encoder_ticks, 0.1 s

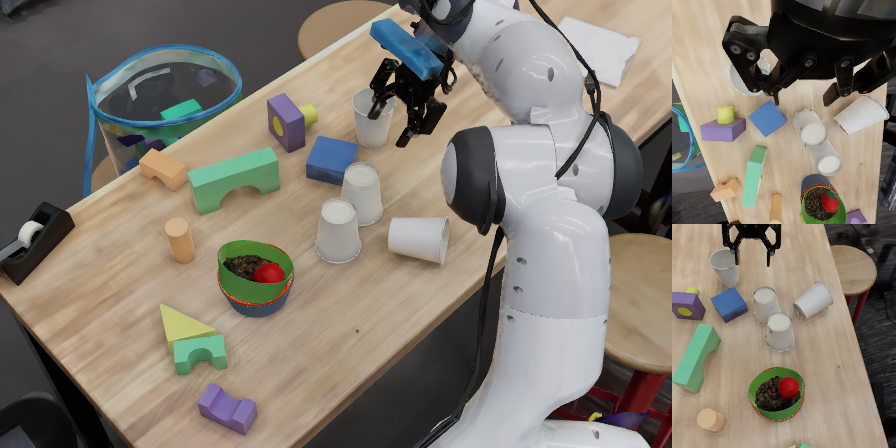R joints -38 36 7 -74 24 93 52, 614 -246 119, 0 55 -84, -100 -2 -1, 77. Camera -187 394 1130, 52 -35 -78, -56 -83 0
1618,2463,2132,1204,2322,3107,2639,77

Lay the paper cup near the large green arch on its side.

1682,2450,2097,1218,2227,3174,2708,76
